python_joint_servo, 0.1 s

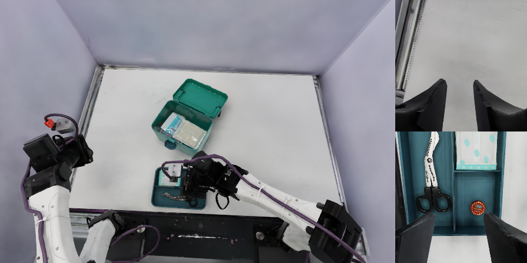R joints 57 93 61 -24 -19 -24, 168 37 98, 0 62 -79, 100 -3 -2, 58. L joints 31 58 48 -38 10 10, 243 424 175, 66 20 -72, 28 -96 0, 34. Camera 49 10 866, 39 2 -92, 5 -100 0
right.servo_j([0.996, 1.628, 1.065, -0.427, -0.333, -0.427])
right.gripper.move(0.058)
left.servo_j([0.535, 1.007, 0.845, -0.659, 0.172, 0.182])
left.gripper.move(0.034)

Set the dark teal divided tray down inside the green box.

right.servo_j([1.017, 1.600, 1.005, -0.341, -0.344, -0.412])
